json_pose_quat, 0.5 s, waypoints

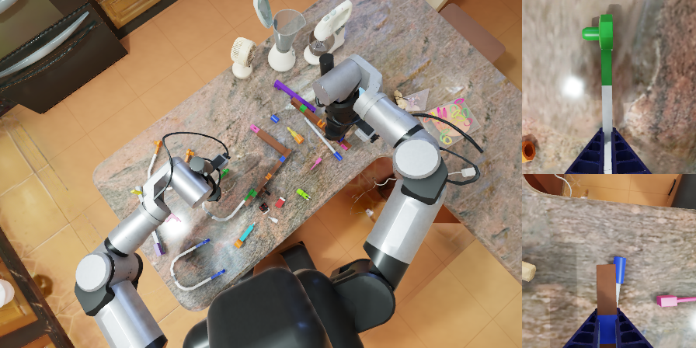R 346 -439 102, -39 -16 -91, -37 93 -1, 14. L 394 24 48, 5 -10 -99, -90 -43 0, 8. Camera 223 -84 960, 15 -7 -99, -43 -90 0
{"right": {"position": [0.346, -0.439, 0.102], "rotation": [0.212, 0.183, -0.959, 0.044], "gripper": 0.014}, "left": {"position": [0.394, 0.024, 0.048], "rotation": [0.029, 0.844, -0.534, 0.050], "gripper": 0.008}}

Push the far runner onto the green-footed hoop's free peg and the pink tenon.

{"right": {"position": [0.423, -0.338, 0.128], "rotation": [0.178, 0.466, -0.859, 0.112], "gripper": 0.000}, "left": {"rotation": [0.029, 0.843, -0.534, 0.050], "gripper": 0.000}}
